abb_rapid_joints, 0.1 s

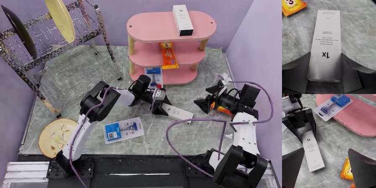R joints -28 61 38 -21 -67 -41, 282 -284 191, 67 69 -27, 71 -70 -2, 87. L joints -41 139 81 28 69 28, 294 -150 35, -37 -92 -17, -93 37 -1, 55. Camera -176 11 958, 52 -2 -85, -2 -100 1
T_ROB_R: MoveAbsJ [-27.5,61.3,38.0,-20.8,-66.9,-40.5], vmax, fine, tool0;
T_ROB_R: g_MoveTo 87.0;
T_ROB_L: MoveAbsJ [-41.0,138.7,81.5,28.0,68.6,28.0], vmax, fine, tool0;
T_ROB_L: g_MoveTo 55.4;

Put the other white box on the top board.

T_ROB_R: g_MoveTo 87.3;
T_ROB_L: MoveAbsJ [-40.9,135.0,81.1,23.7,68.0,27.7], vmax, fine, tool0;
T_ROB_L: g_MoveTo 15.2;
